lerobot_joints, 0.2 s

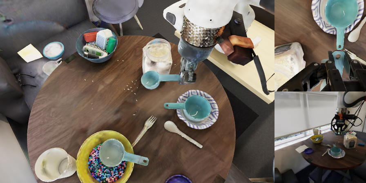R joints 18 7 -11 -94 3 103 57, 606 88 182, 4 3 -100, 75 65 5, 21. Camera 886 207 626, -30 -35 -89, -74 67 -1
{"j1.pos": 17.9, "j2.pos": 7.3, "j3.pos": -10.8, "j4.pos": -94.4, "j5.pos": 2.6, "j6.pos": 103.1, "j7.pos": 56.6, "grip.pos": 24}

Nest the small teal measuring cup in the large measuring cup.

{"j1.pos": 20.3, "j2.pos": 7.3, "j3.pos": -9.1, "j4.pos": -95.2, "j5.pos": 4.0, "j6.pos": 102.8, "j7.pos": 67.6, "grip.pos": 0}
